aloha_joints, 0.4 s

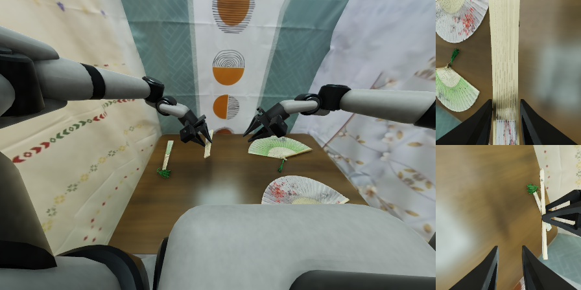R joints -62 69 -61 -116 6 -45 -52, 378 -49 250, -15 70 -70, 37 69 62, 24. L joints -88 45 -93 -77 -10 -69 -29, 405 99 198, -24 -55 -80, -17 84 -52, 28. Torso joints 552. Base. Camera 63 58 533, 70 0 -72, -1 -100 0
[-1.539, 0.786, -1.615, -1.343, -0.175, -1.206, -0.509, 0.31, -1.091, 1.212, -1.066, -2.022, 0.105, -0.777, -0.915, 0.26, 0.552, 0.000, 0.000, 0.000]

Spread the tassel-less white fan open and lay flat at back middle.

[-1.575, 0.799, -1.647, -1.389, -0.065, -1.206, -0.509, 0.00, -1.075, 1.093, -1.013, -1.957, 0.130, -0.826, -0.925, 0.27, 0.552, 0.000, 0.000, 0.001]
